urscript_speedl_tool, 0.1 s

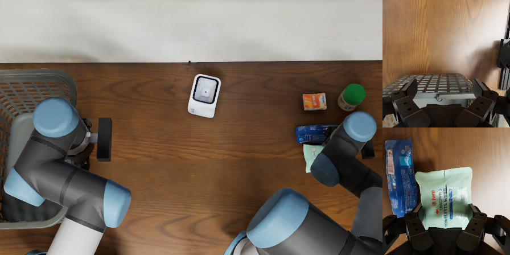R 415 1319 360, 1 100 0, 3 0 -100, 64. L -249 1054 284, 0 100 0, 2 0 -100, 85. Camera 1412, 0 95 32, 100 0 0

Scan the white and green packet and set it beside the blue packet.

speedl(in_tool([0.001, 0.003, 0.091, 0.00, 0.00, 0.00]), a=5) # right
rq_move(114) # right
speedl(in_tool([0.000, 0.000, 0.000, 0.00, 0.00, 0.00]), a=5) # left
rq_move(0) # left
